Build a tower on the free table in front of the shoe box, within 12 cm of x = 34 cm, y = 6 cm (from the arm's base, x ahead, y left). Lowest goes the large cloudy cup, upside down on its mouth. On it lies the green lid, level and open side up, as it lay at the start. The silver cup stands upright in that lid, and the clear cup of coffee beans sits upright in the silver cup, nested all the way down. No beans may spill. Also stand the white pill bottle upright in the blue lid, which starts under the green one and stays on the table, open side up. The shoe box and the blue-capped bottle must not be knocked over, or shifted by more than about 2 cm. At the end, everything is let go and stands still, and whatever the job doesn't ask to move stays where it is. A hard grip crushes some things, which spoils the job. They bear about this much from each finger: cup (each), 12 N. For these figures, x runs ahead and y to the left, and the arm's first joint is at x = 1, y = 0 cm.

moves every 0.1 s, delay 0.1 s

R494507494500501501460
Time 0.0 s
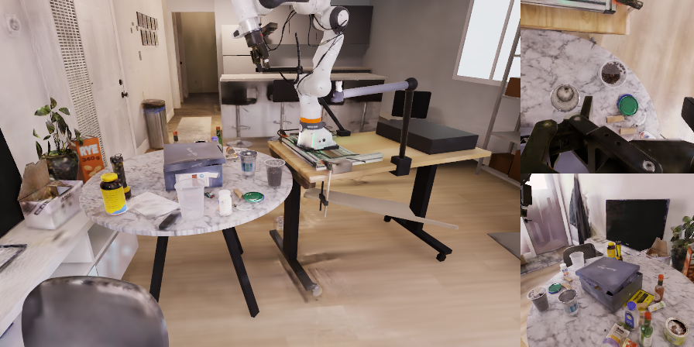C522 R502521613532594489531478407088e583462680

R488513488500502501460
R481523480499503502460
R477530474499503502469
R476532472499504502478
R476533470499505501487
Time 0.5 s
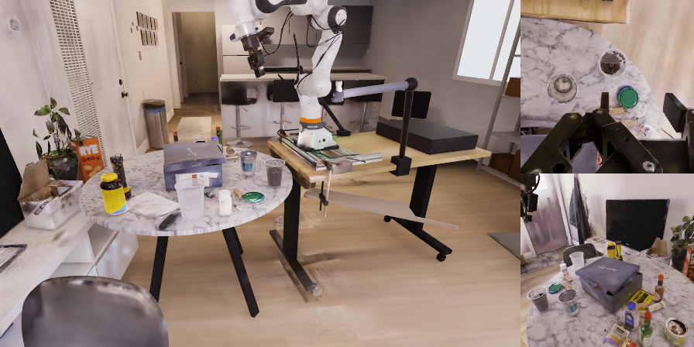C522 R496527609529595488531479407054e579461678

R475532469499505501500
R475532468499506501500
R483523475499505501500
R483522475499505501500
R481522473498505501500
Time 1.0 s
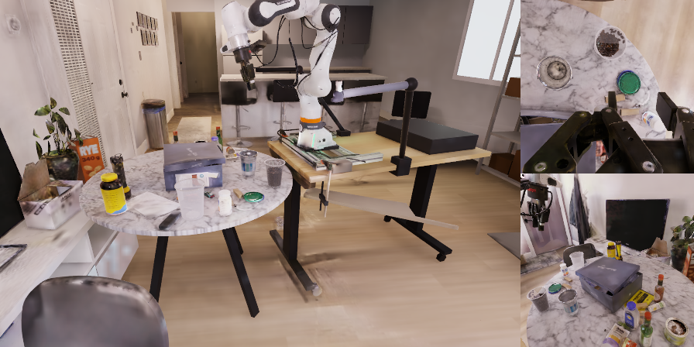C522 R487539600526596487528479406045e570460673

R477525469498505502500
R482519475498504501500
R481521473498505500500
R478522471498505501500
R475524467498505501500
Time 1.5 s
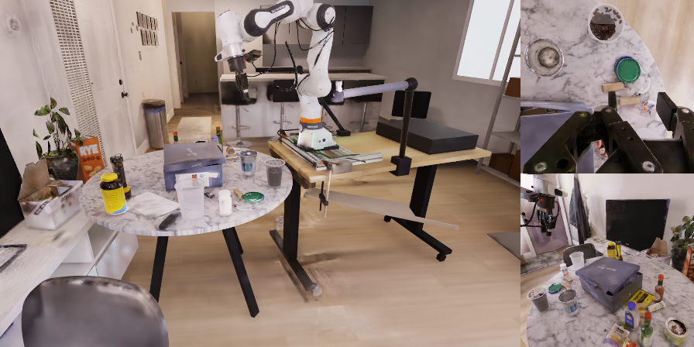C522 R480548593523596484525479405045e563460669

R481519473499504500500
R480521472499504500500
R477522471499505501500
R474525468499505502500
R480520474499504501500
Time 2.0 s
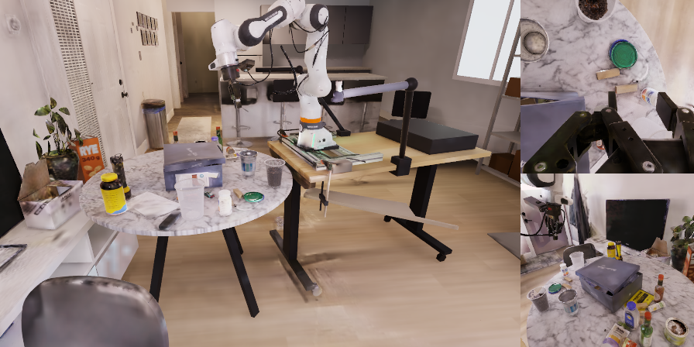C522 R472557584520596482521478405045e554462664

R478522474500504501500
R476523473500504502500
R472526471500505503500
R478521477500504502500
R477523476501504502500
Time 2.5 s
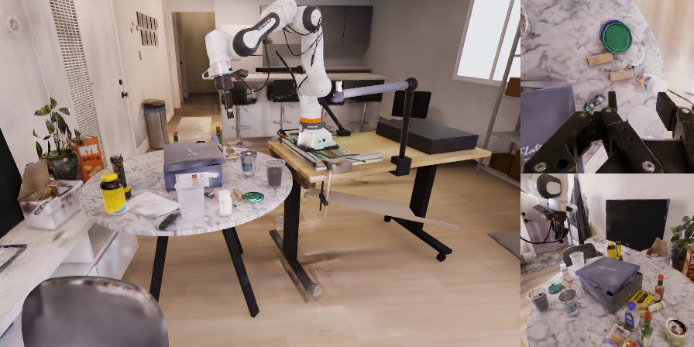C522 R464566576517596479518476405045e544465659

R475524474501504502500
R472527471500504503500
R478522476500503502500
R477524475500504502500
R474525474501504502500
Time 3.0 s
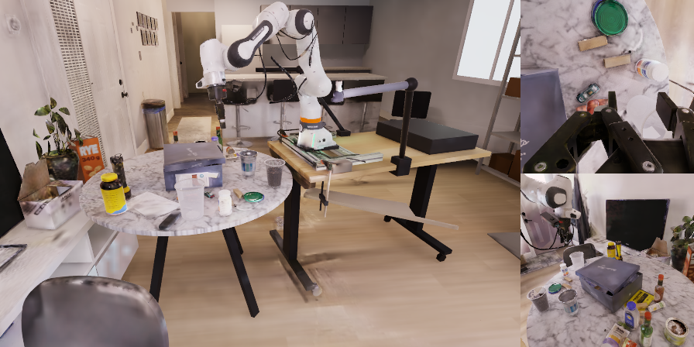C522 R456575568514596478515476404045e535469653

R471527471500505503500
R477522476501504502500
R476524475500504502500
R474525474500504502500
R470528471500504503500
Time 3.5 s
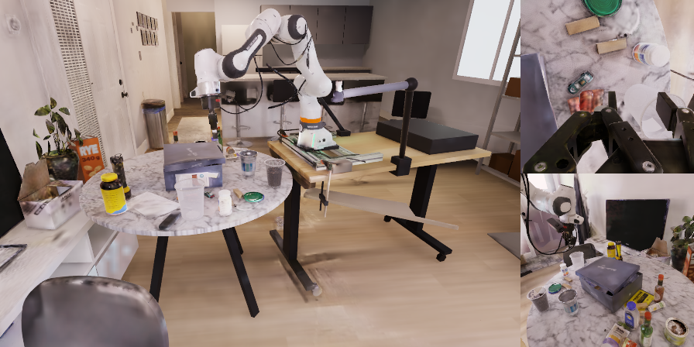C522 R449583560511597476512475404045e526476648

R476523477501504502500
R475525476501504502500
R472527475501504503500
R469529473500505504500
R474524478501504503500
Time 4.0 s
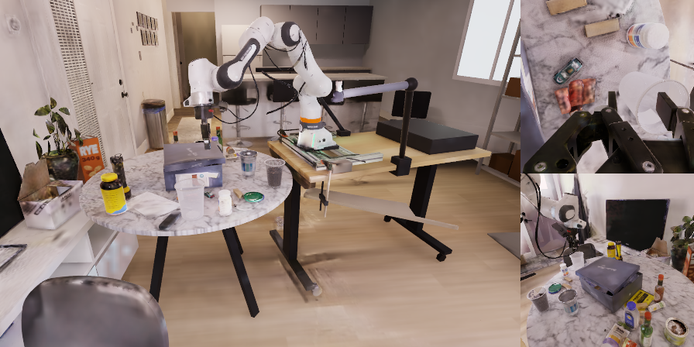C522 R441592552508596475509474404045e519484642

R475524478501504502500
R475522479501504502500
R475521480501504503500
R477520482501503503500
R480518484501503503500
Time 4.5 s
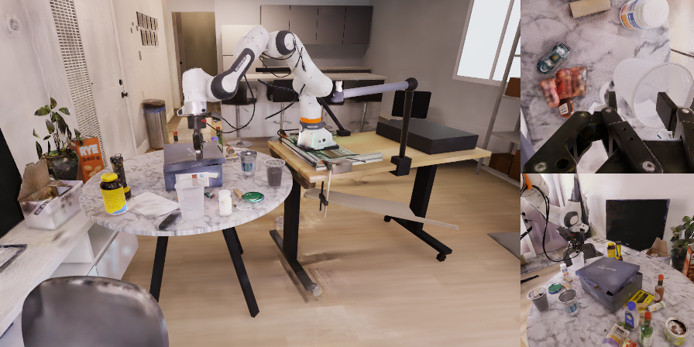C522 R434600545505596474507473404045e513493637

R483515486501503502500
R485511489501503502500
R487509491501503502500
R488508493502502502500
R489508493502502502500
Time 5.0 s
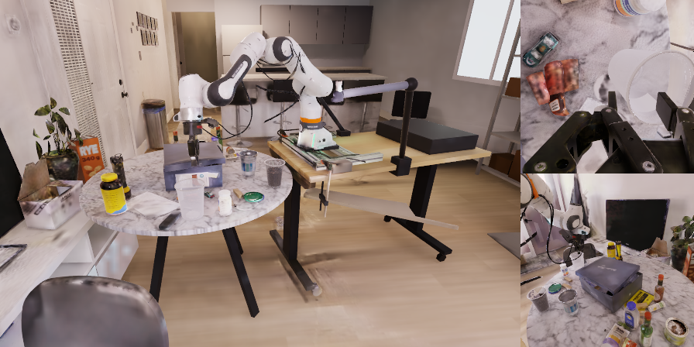C522 R430605541504596473505473404045e510499633

R490509494502502502500
R491508495502502502500
R493506497502502502500
R494504498502502502500
R495503499
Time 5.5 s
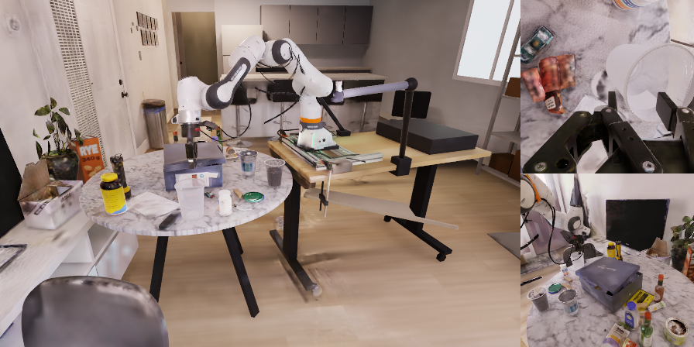C522 R428607539503596473505473404045e509502632

R495502500
R496502500
R496503501
R497503500
R498502500
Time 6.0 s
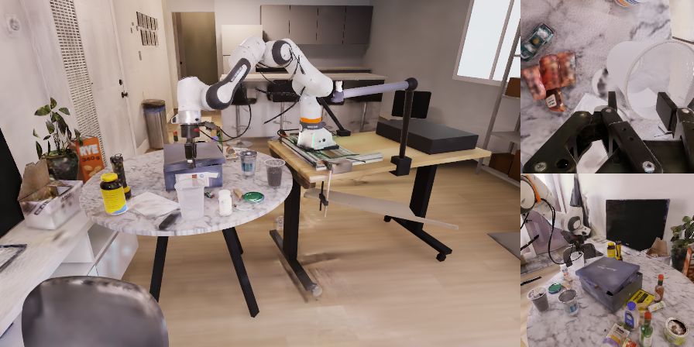C522 R427607539501596474504474404045e509502631

hold
hold
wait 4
R501508499
R501515497
R501527495
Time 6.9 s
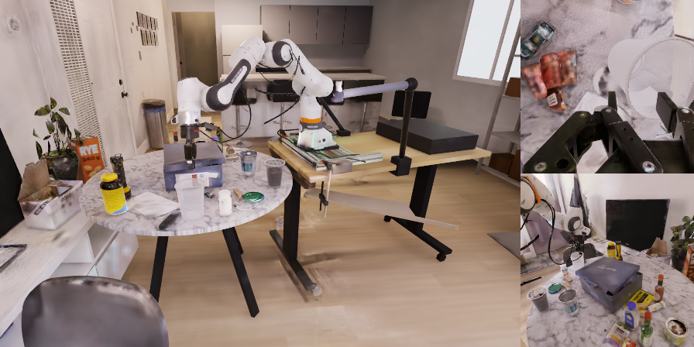C522 R426608539501597475503475403045e509503631

R500533493
R499531493
R498527493
R498522494
R497517494
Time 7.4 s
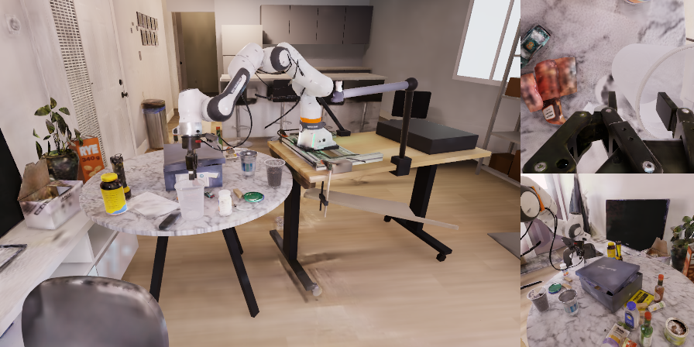C522 R427619537501597475503475403045e507509628

R498514495
R498512496
R498510497
R498510498
R498510498
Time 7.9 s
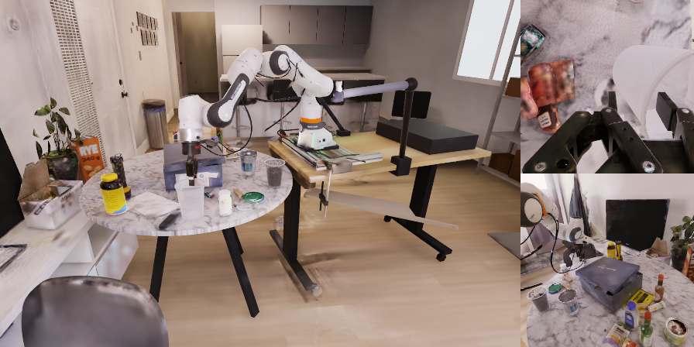C522 R427624536501597475503474403045e506513627

R498509498
R498507498
R499504498
R499501499
hold
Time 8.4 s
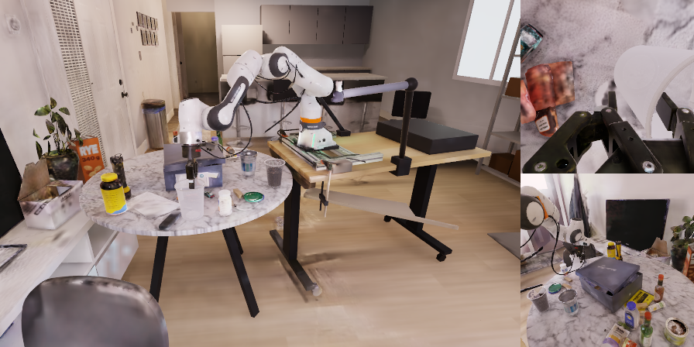C522 R427627536501597474503474403045e506515626

hold
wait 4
R500500500500499500462
R500500500500499500462
R500500500500499500464
R500500500500499500474
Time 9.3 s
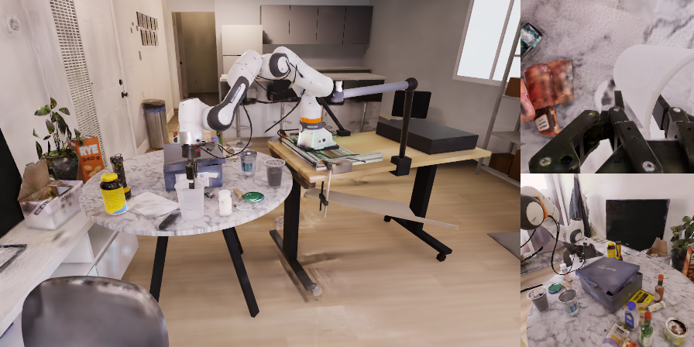C522 R427627535501597474503474403029e506515626

R500500500500499500483
R500501500500499499492
hold
hold
hold
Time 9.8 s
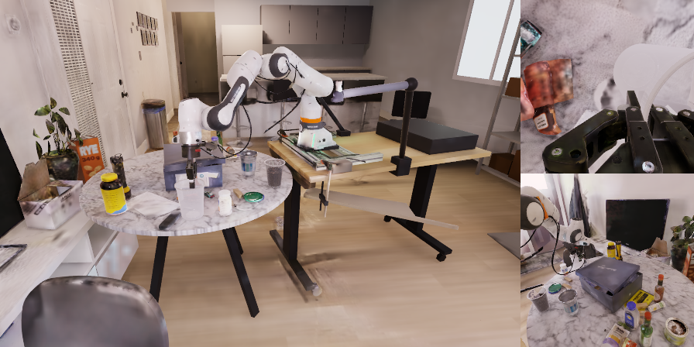C522 R426627535500597474504474403007e506515626

hold
R502500501
hold
hold
R500498500498500500500
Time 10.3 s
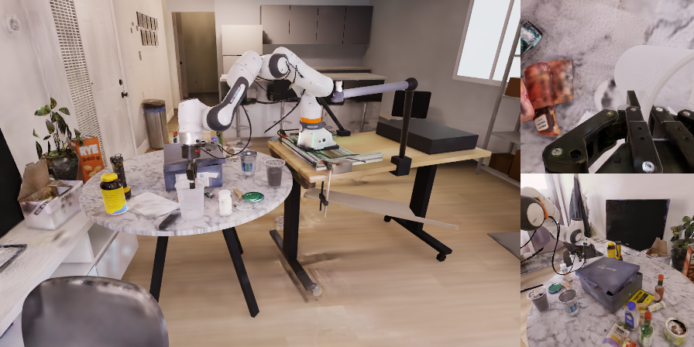C522 R426627535501597475504475403007e505516626

R500499499496501500500
R500497499495501500500
R501496498493501500500
R502489497492501499500
R504483498491501499500
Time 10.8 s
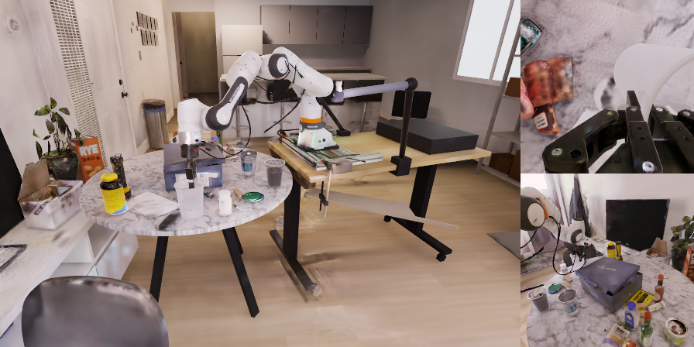C522 R426627535501596473504473404007e505516627

R505483499493501500500
R506486500495501500500
R508489501496500500500
R509492501497500500500
R508493501
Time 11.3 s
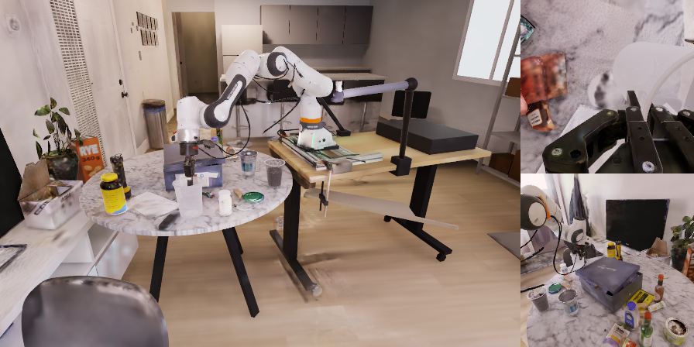C522 R425624535502595468504468405007e504514629

R507493501
R508495503
R508499504
R507503505
R505505503
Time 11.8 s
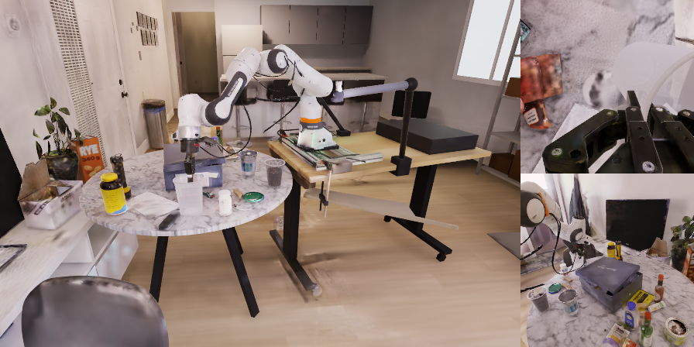C522 R426621534501594466504466406007e504512630

R502505501
R500503500
R499501499
R498500498
R498500498
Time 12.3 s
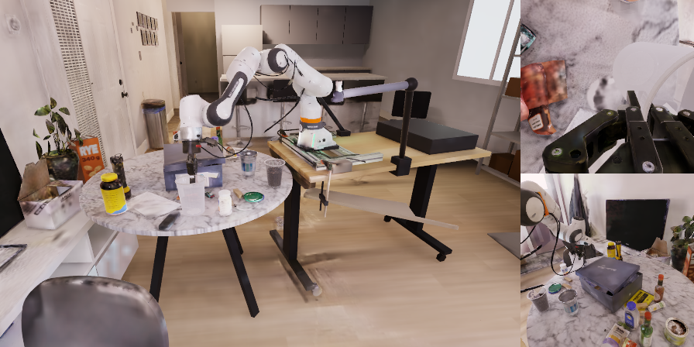C522 R427622535502594466504466406007e505511630

R498500498
R498500498
R498500498
R498500498
R498500498
R498500498
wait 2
R500502499
R500502499
R500502499
R501492503
R502481507499500500500
R504460515497500500500
R506442523496500501500
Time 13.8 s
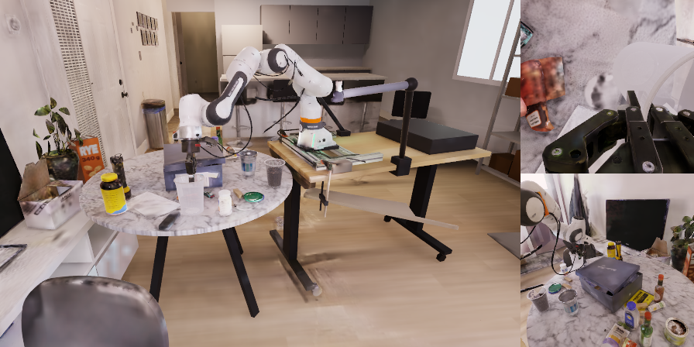C522 R426621535501594465504465406007e505509631

R511428534495500501500
R516422543496500501500
R519443538
R524451548499499500500
R527457556500498500500
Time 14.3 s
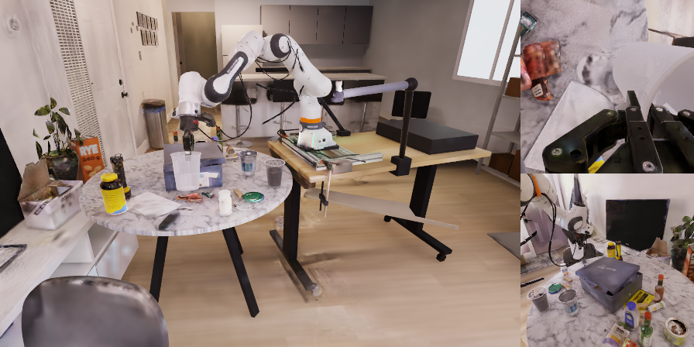C522 R424598541498591458504458409007e509495640

R528466562
R526471565
R527477565501499500500
R526485550
R526491550
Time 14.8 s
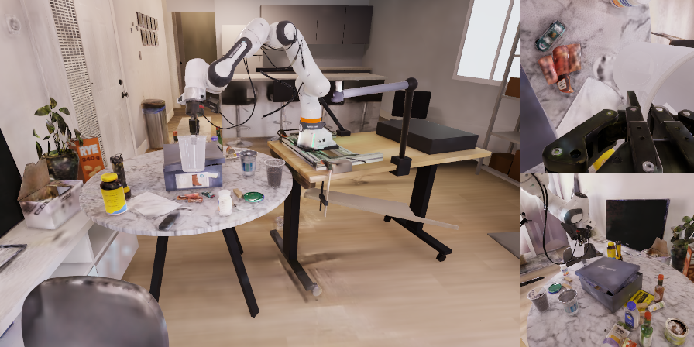C522 R428586558499590455505456411007e517481650

R525495551
R525496555
R521496547
R521495549502499500500
R522495550
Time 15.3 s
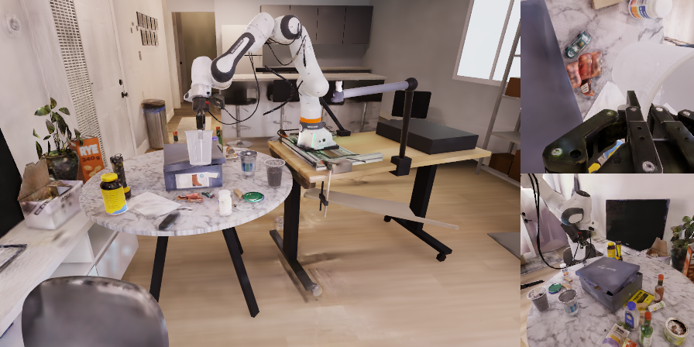C522 R432586573499590455506456411007e523475657

R523496554
R521496546
R521495547
R522495549502499500500
R523495554
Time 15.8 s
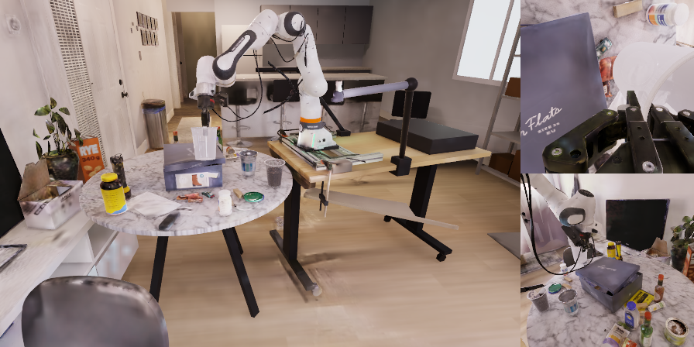C522 R435586587499590456507456411007e529470661

R520496546
R520495549
R521495550502499500500
R522495555
R520495546
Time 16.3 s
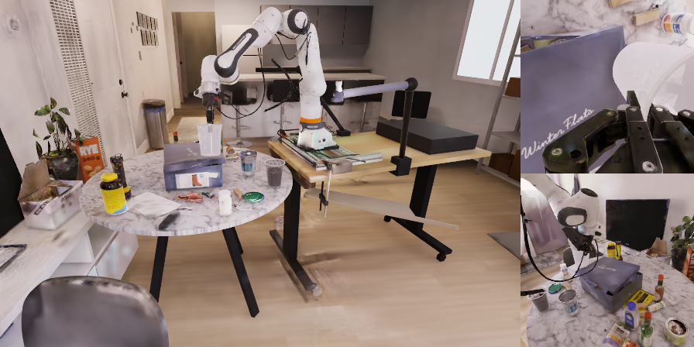C522 R438586601500590456508456410007e534467664

R520495547
R521495548
R522496553502499500500
R520495545
R520495546
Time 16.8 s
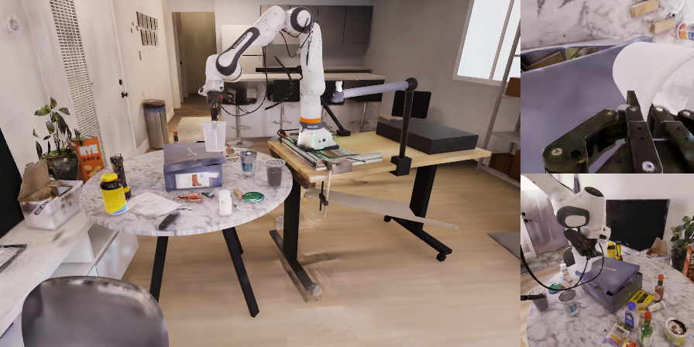C522 R442586617500590457509457410007e540465667

R521495546
R522495551
R520495543
R520495544
R520495545501500500500
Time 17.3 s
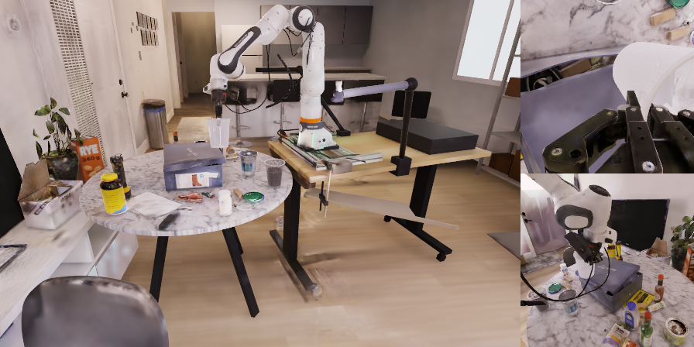C522 R445586631500591458509458410007e545463670

R521496550
R520496542
R520496544502499499500
R521496545
R522496551
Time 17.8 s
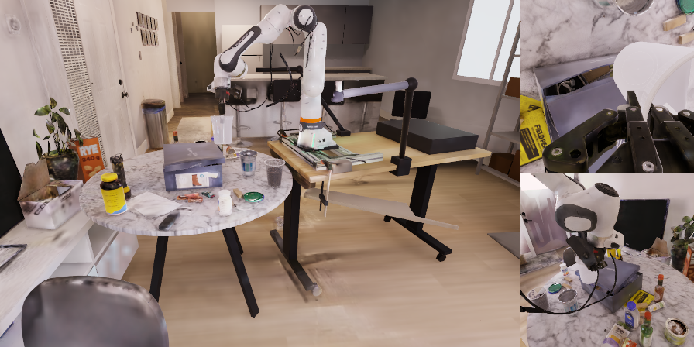C522 R448586645500590457509457410007e548462672

R521497543
R521497545
R522497546503498500500
R523497551503498499500
R522497543
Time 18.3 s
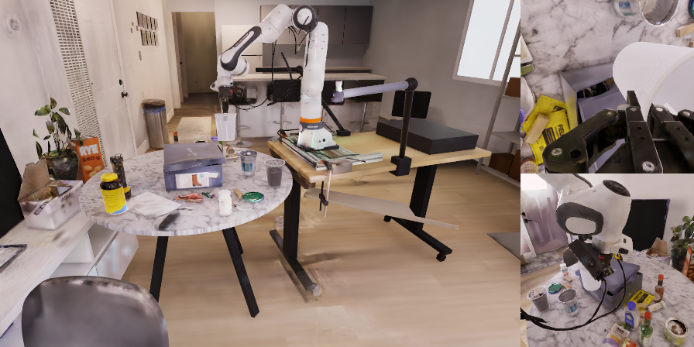C522 R451586660500590457510457410007e550462674

R522499544503499499500
R523502545504498500500
R524504549505498500500
R523503539505499499500
R523513534509499500500
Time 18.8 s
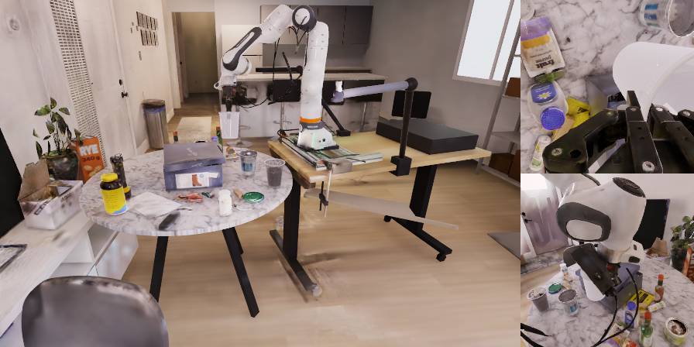C522 R454587675500591459511459409007e551461676

R524523530513499500500
R523530529516499501500
R522538522520500502500
R519543513522500502500
R516540505521501502500
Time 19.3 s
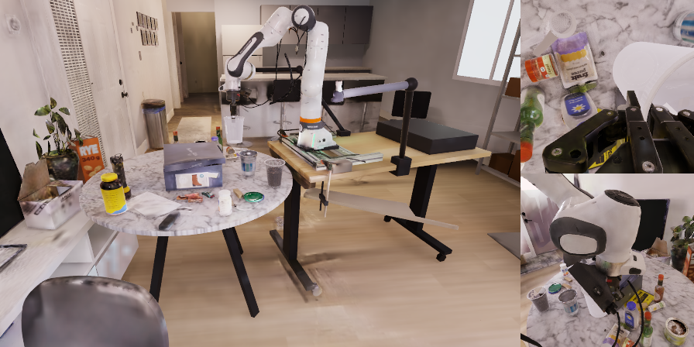C522 R459596685500596473514473405007e550462677

R513539499520501502500
R511535498519502502500
R509530498517502503500
R508524498514502503500
R506519497513502503500
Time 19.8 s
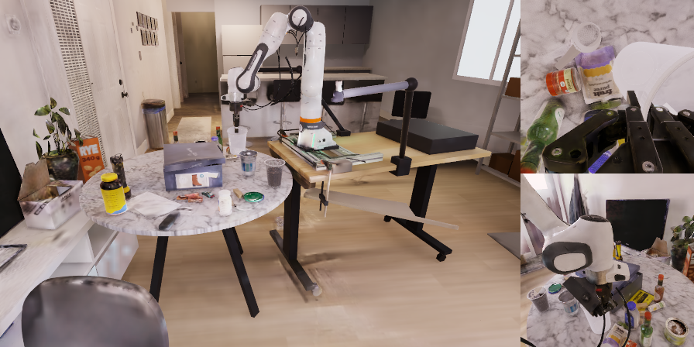C522 R463610685499600495515495401007e545463676

R505514496513502503500
R504511495512502503500
R504510493511502503500
R504508494509502503500
R503508494508502504500
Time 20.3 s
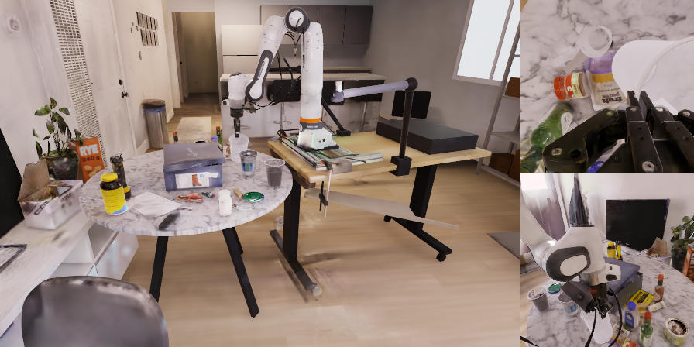C522 R463616684497599510515511402007e541464676

R503507494508501504500
R503507494508501503500
R503505496506502503500
R501502498503502502500
R500500500502502502500
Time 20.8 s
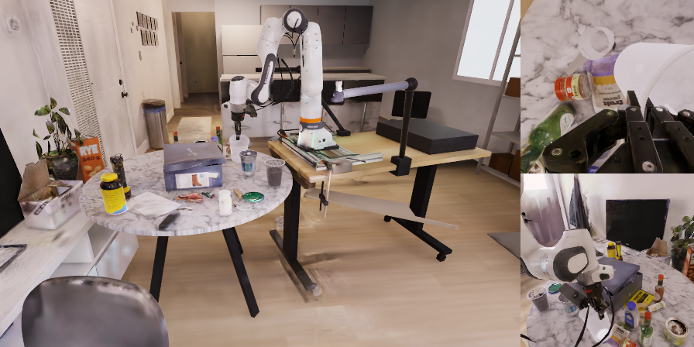C522 R464618682496598519514519403007e538465676

hold
hold
hold
hold
hold
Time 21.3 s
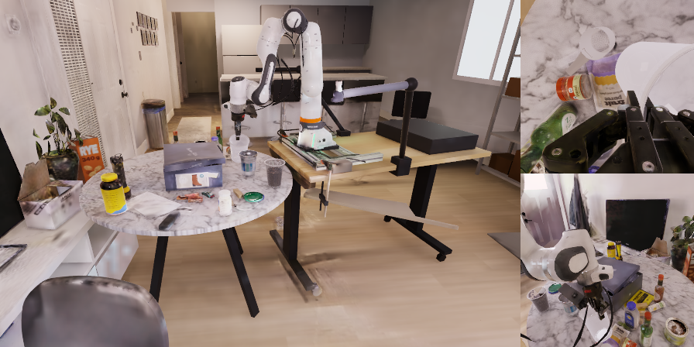C522 R464619682495598520513521403007e538465676

hold
hold
hold
hold
hold
R502499500500499500514
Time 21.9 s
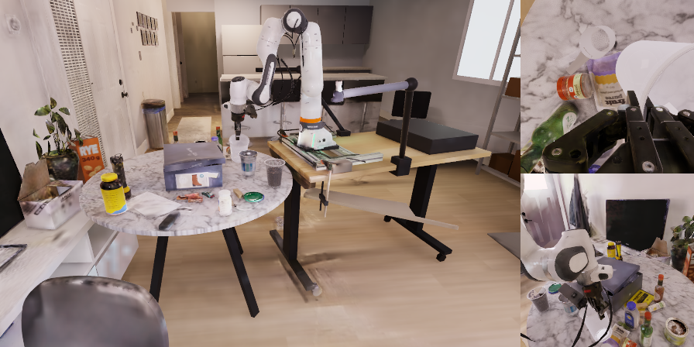C522 R464618682494598521512521403007e538465676

R502499500500499500514
R502500500500500500511
hold
hold
hold
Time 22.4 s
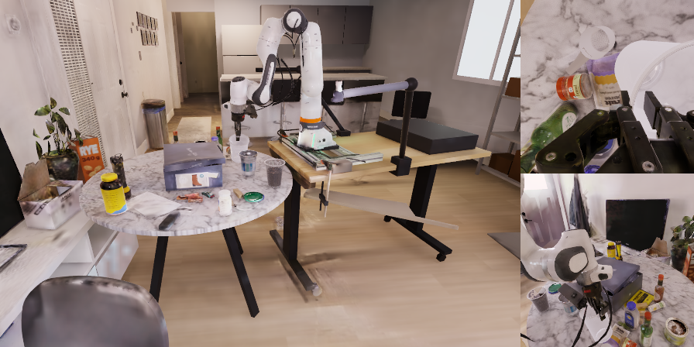C522 R464618682494598521513521403021e538465675

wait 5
R501498494503500500500
R502496488507501500500
R503494478513501499500
R505491471518502498500
R502488466520501499520
R500486464520501501519
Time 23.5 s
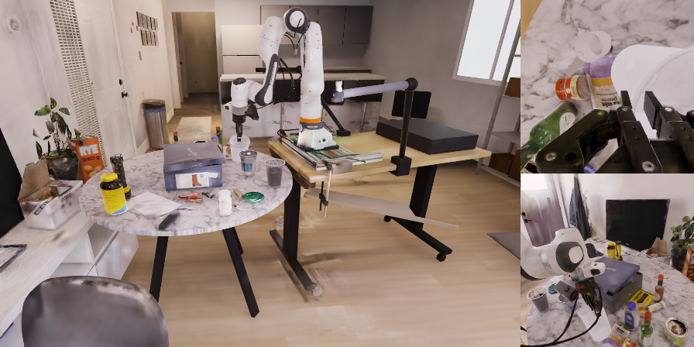C522 R467617676495595531512532406022e539465673

R499489465518501502535
R499493467516501501526
R499504468508501500518
R499515468500501498509
R499526470493501497500
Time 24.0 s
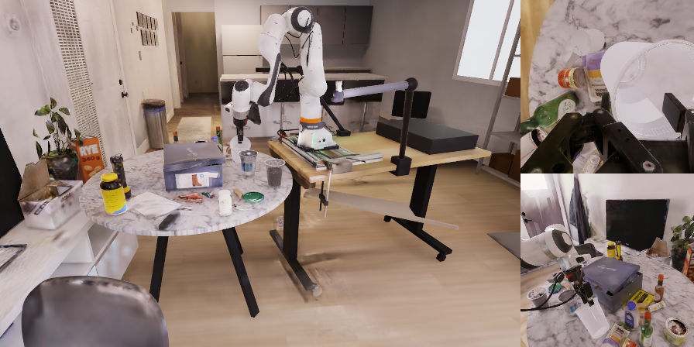C522 R468614663492588547511547413058e539465667

R500532471489501496500
R500529469487501495500
R500524469486502495500
R497501474488505494525
R494480477490506494525
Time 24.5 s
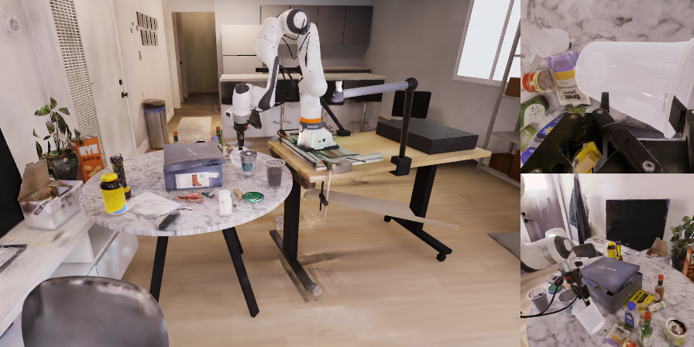C522 R469621654494593536510537408059e535467666

R491478487489511492523
R491482498488514491514
R494490507488517489506
R495498511487518487500
R495501510486519487500
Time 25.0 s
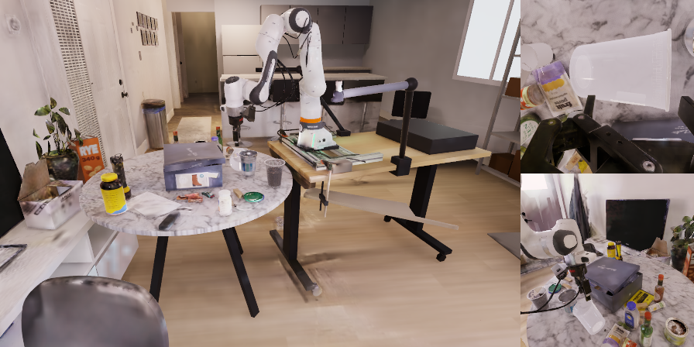C522 R466615652505597522494522403084e538465667

R495503508485519487500
R494505506485519487500
R493506505484520486500
R492506505484520486500
R491506505483520487500
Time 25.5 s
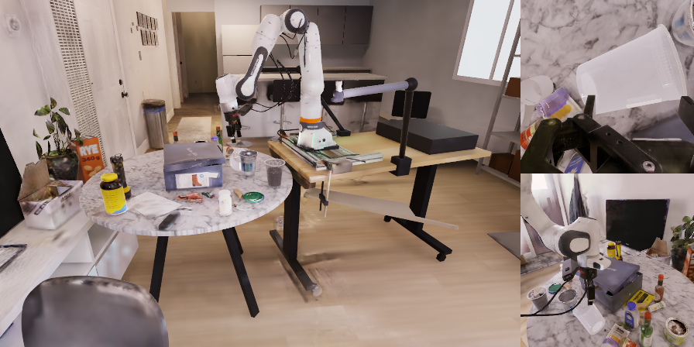C522 R465614657520598503469509405084e535466671

R490506504483520487500
R490506503482520488500
R491506502482520488500
R491506502481520488500
R493508502481520488500
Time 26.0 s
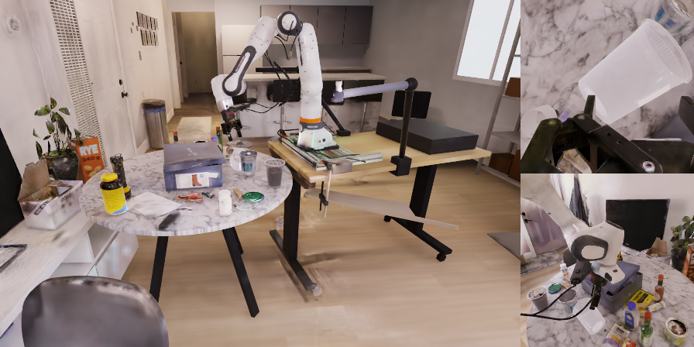C522 R464615663529594481444500417084e530469676

R494509501480520489500
R496511500480520489500
R497511500480520490500
R497511500480520490500
R497511499480521491500
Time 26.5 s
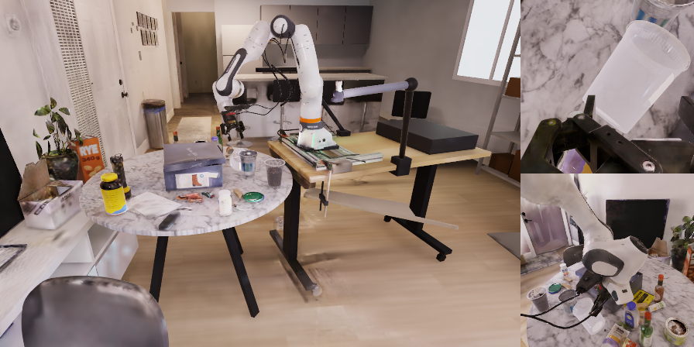C522 R465617667531585457423495437084e524472683

R496510500480521491500
R495510500480521491500
R495509501481521492500
R493508500481520493500
R492506498484516495500
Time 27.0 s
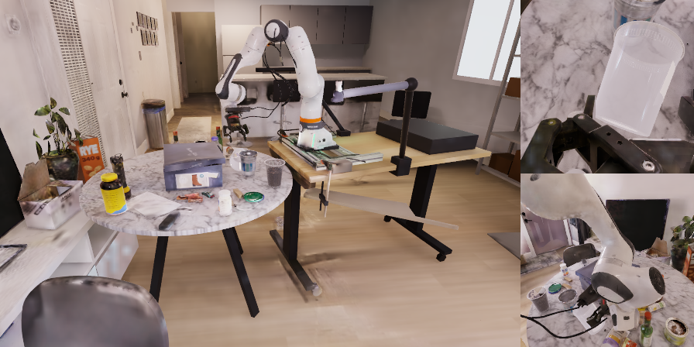C522 R467621670525572436408497461084e519477690

R491505497485514496500
R491505497486514496500
R491504497486514497500
R491504498486513497500
R491504499487513497500
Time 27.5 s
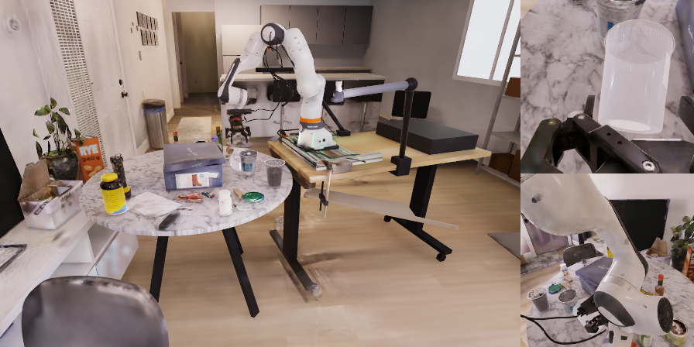C522 R468623672517563424402500478084e517480696

R490503498489509499500
R489501496491506500500
R488500494493504501500
R488499493493503502500
R488498493494502502500
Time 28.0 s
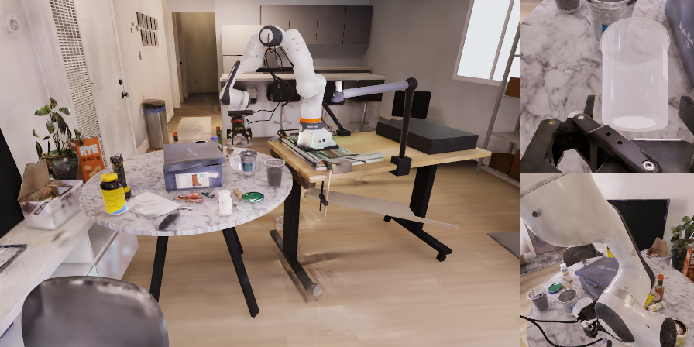C522 R469624673513559420401503486084e516482699

R489498493494502502500
R491500495495501502500
R494501496496501501500
R497502498
hold
